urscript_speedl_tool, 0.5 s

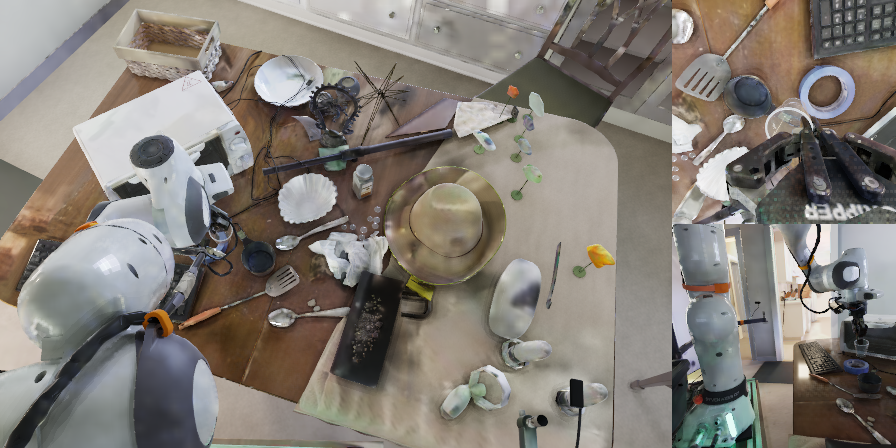R -283 881 443, 1 99 11, -94 -3 35, 6. Camera 1038, 0 89 46, 100 0 0

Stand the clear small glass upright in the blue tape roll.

speedl(in_tool([0.007, 0.090, 0.046, 0.18, 0.04, -0.19]), a=5)
rq_move(254)
